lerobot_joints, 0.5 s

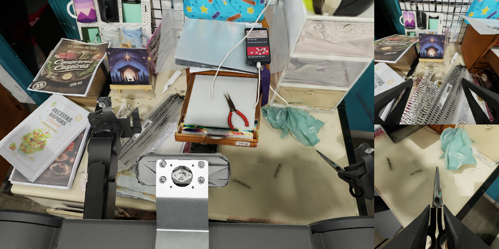R joints 4 87 44 -97 -58 18 2, 279 -435 112, 47 39 -79, 63 -77 0, 26. L joints -2 -5 2 112 6 1 -42, 446 230 185, 93 0 -36, 1 -100 3, 99. Camera -4 -17 841, 52 5 -85, 3 -100 -4
{"right_j1.pos": 3.8, "right_j2.pos": 87.4, "right_j3.pos": 44.1, "right_j4.pos": -96.6, "right_j5.pos": -58.4, "right_j6.pos": 18.1, "right_j7.pos": 1.9, "right_grip.pos": 26, "left_j1.pos": -1.9, "left_j2.pos": -5.0, "left_j3.pos": 1.9, "left_j4.pos": 112.0, "left_j5.pos": 6.4, "left_j6.pos": 1.2, "left_j7.pos": -41.7, "left_grip.pos": 99}

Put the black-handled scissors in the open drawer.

{"right_j1.pos": -1.4, "right_j2.pos": 83.3, "right_j3.pos": 39.7, "right_j4.pos": -111.7, "right_j5.pos": -64.0, "right_j6.pos": 3.4, "right_j7.pos": 20.5, "right_grip.pos": 0, "left_j1.pos": -1.9, "left_j2.pos": -5.0, "left_j3.pos": 1.9, "left_j4.pos": 112.0, "left_j5.pos": 6.4, "left_j6.pos": 1.2, "left_j7.pos": -41.7, "left_grip.pos": 99}
